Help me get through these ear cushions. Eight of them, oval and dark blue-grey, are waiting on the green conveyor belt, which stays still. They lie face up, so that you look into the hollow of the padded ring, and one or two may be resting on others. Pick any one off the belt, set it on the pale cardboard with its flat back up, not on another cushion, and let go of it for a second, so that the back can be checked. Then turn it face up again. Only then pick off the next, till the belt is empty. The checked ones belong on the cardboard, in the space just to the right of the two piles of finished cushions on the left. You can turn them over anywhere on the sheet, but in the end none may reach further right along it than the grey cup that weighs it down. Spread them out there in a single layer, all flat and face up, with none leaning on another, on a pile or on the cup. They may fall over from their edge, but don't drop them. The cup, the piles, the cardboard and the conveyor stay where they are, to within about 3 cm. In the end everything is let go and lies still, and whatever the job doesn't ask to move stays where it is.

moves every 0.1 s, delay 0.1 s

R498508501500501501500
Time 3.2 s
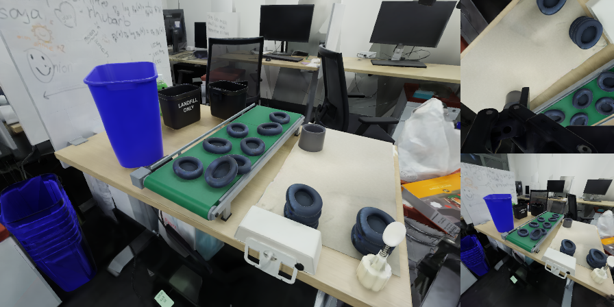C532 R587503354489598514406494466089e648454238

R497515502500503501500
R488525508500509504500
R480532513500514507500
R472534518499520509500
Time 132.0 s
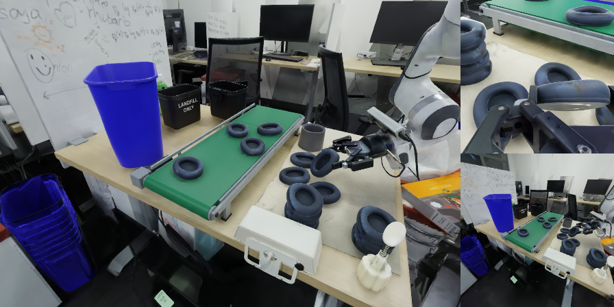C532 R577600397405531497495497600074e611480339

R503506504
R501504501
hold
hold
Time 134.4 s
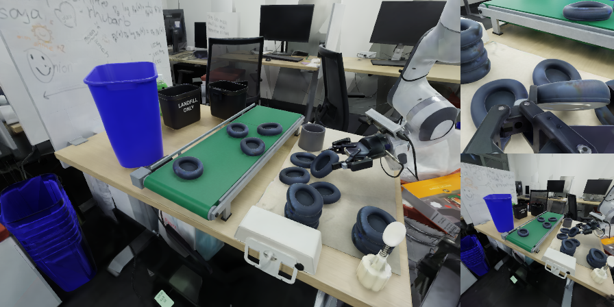C532 R578602399405531495495500600074e611483341

R501501500500500499516
R501501500500500499516
R501501500500500499507
hold
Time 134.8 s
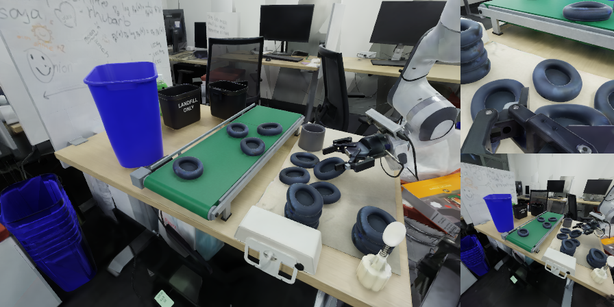C532 R578602399405531495495500600089e611483341

hold
hold
hold
hold
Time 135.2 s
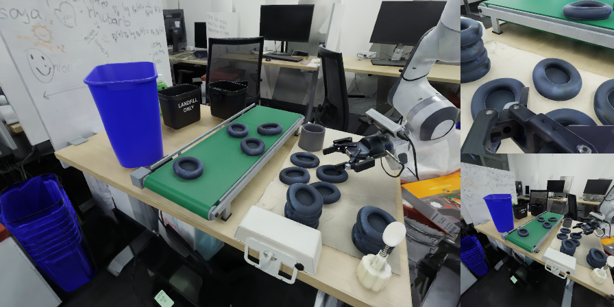C532 R578602399405531495495500600089e611482340

R499492500
R499484500
R492474498497500498500
R485466496494500497500
R472471492490501494500
R462478488487501492500
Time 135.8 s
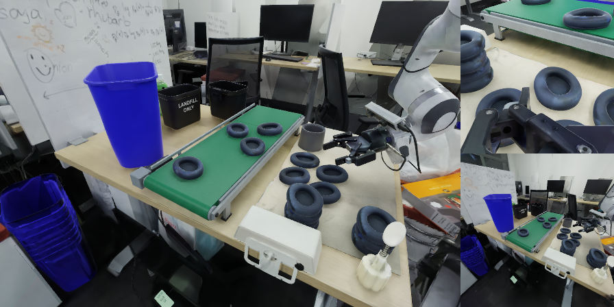C532 R576596398406533494495503600089e611478337

R456487485485502490500
R454492483484503489500
R454494484485504489500
R455493484486505489500
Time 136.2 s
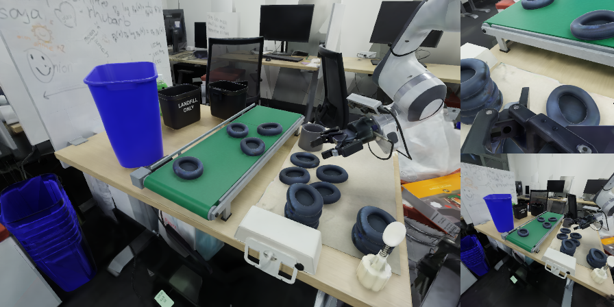C532 R563591395409541490497517598089e606470329

R455492485487506489500
R456491486488507489500
R455491486490508490500
R455491486491509490500
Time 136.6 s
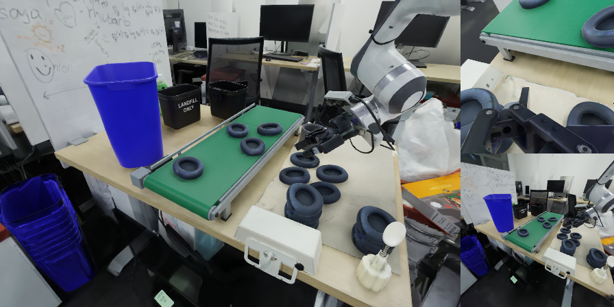C532 R550590390415551488505529596089e601465320

R454492487492511490500
R454493488493512490500
R453494488494513491500
R453496488496514491500
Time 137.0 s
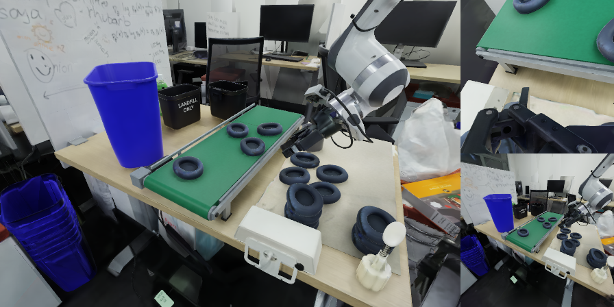C532 R537588386421561491517534592089e598461312

R453498488497515492500
R453499487498515492500
R453499487500516492500
R453499488501517492500
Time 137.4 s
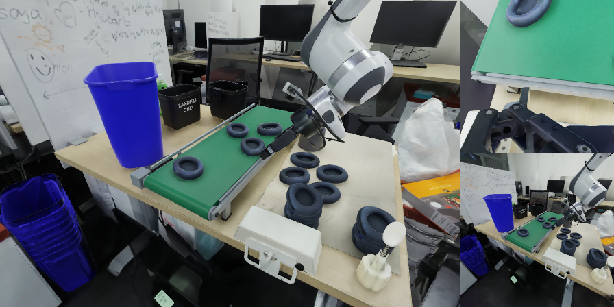C532 R523588382428570501533533589089e595458305

R451499489502517493500
R449499491504518494500
R448501493506518495500
R448503494507519495500
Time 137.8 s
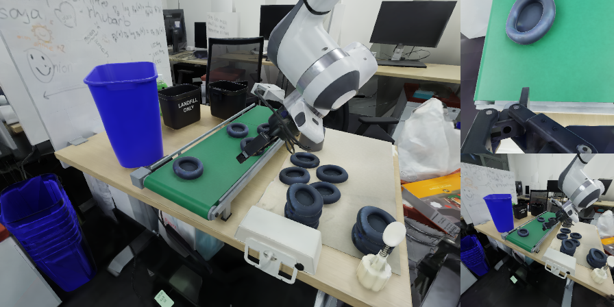C532 R510586377436575515549525583089e590458298

R447507495508519495500
R447511496509519495500
R458514500507514497500
R461516502508512497500
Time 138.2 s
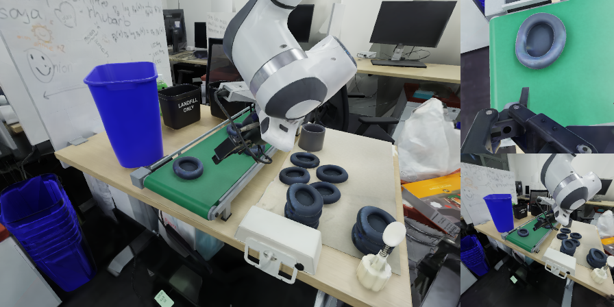C532 R498583373445576533565515574089e582461292

R466515507509511498500
R468512508509510498500
R468510506509508498500
R470510505508507498500
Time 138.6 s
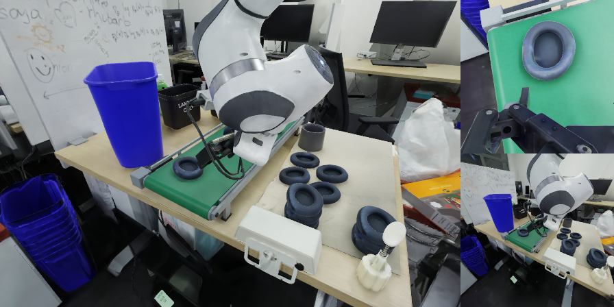C532 R491584371451575544574509567089e573468286

R473510506508506499500
R476509506507505500500
R478509506506504500500
R479509505506504500500
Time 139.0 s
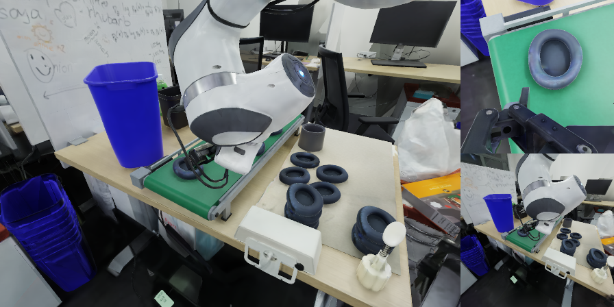C532 R486585371455573551577503563089e566474280

R479508504506505500500
R480508504505504501500
R482508503503503501500
R485509503502502501500
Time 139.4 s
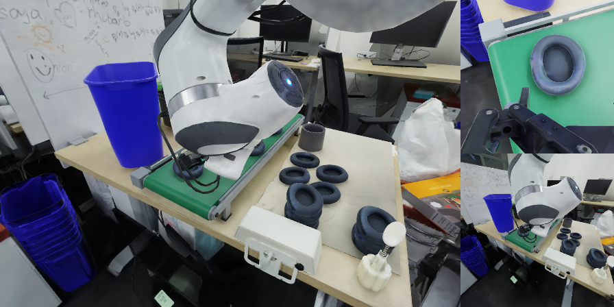C532 R484585371457571556579500561089e563478276

R488508505
R489508504
R489508504
R490507503
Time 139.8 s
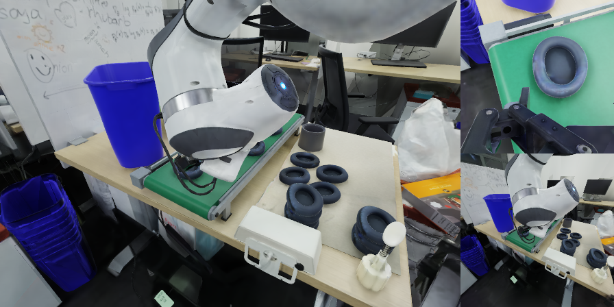C532 R482585371458570557580499560089e562480275

R493506502
R496504502
R499501502
hold
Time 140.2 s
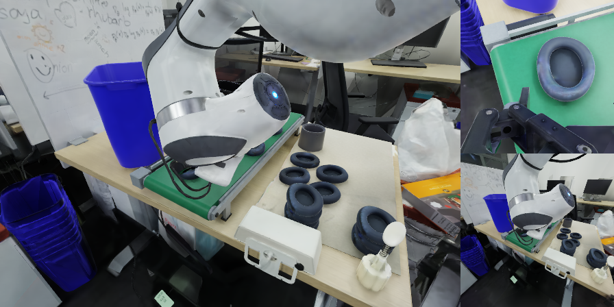C532 R480587371458570558580499560089e560483275

R501497500
R501498500
R502498499
R502499498
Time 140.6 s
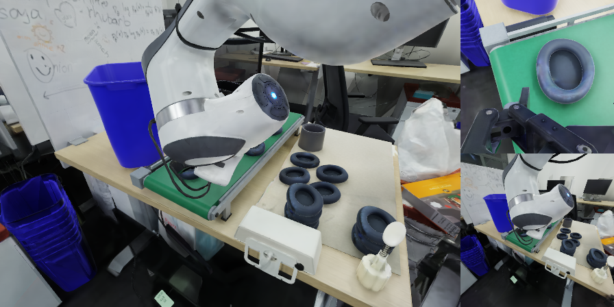C532 R480587372458570558580499560089e560483275

R501499498
R501499498
R501499498
R501499498
R501499498
R501499498
R501500498
R502501498
R502501498
R502501498
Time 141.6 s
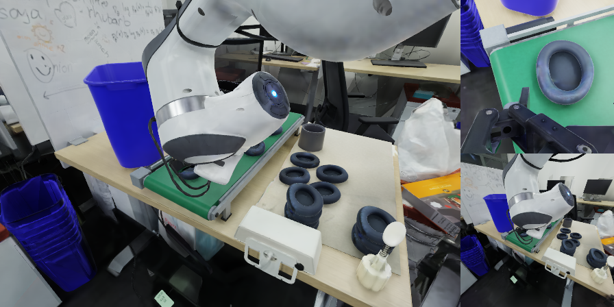C532 R480586372458569558580500559089e560483275

R501501498
hold
hold
hold
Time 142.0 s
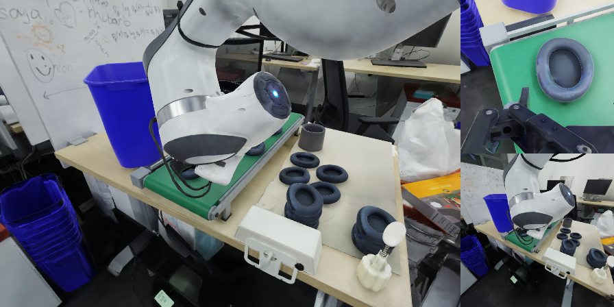C532 R480587372458570558580500559089e560482275

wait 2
R496508506
R493517512
R492516512
R488518517
R484519518
R482520519503499500500
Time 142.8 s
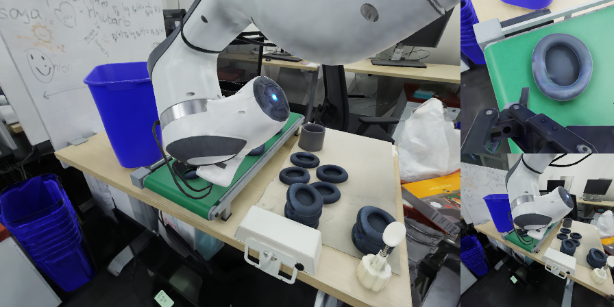C532 R481590373458571557581501559089e559484277

R483518516503499500500
R484517515503499500500
R484516513
R484514513
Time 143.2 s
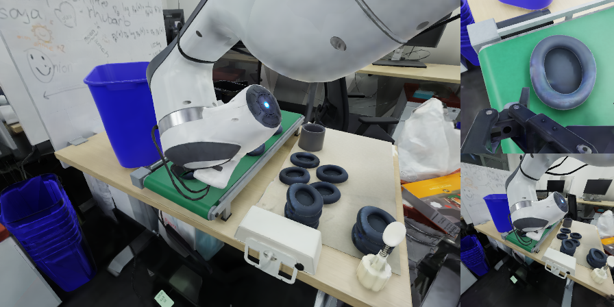C532 R479593376458571557581500559089e557487280

R485513513
R486513513
R487513513
R488512512
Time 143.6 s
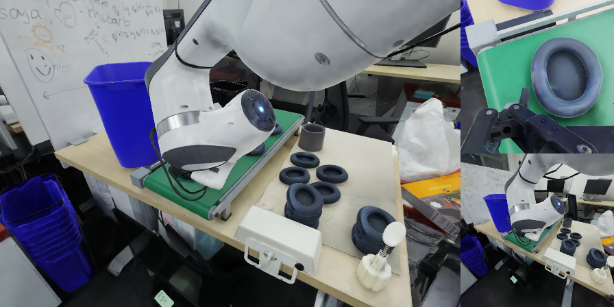C532 R477595378458570557581501559089e556490282

R489511510
R491509508
R492508507
R492507506
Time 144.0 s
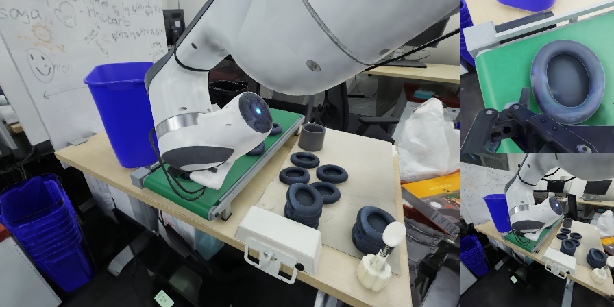C532 R476596379457570557581501559089e556491283

R493507506
R494507505
R497506504
R499504502
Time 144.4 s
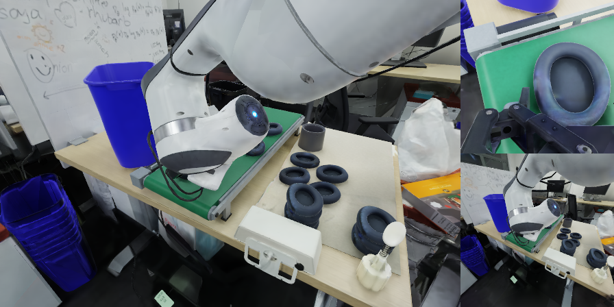C532 R474597380457570557580500560089e555493283

hold
R501497501
R501496501
R501496500
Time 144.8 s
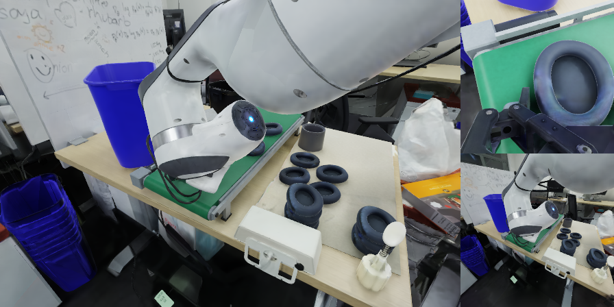C532 R474599381458570558581499559089e554495283

R501497500
R501498499
R501498499
R501498499
R501498499
R501499498
R501499498
R501499498
R501499498
R501500498
R502500498
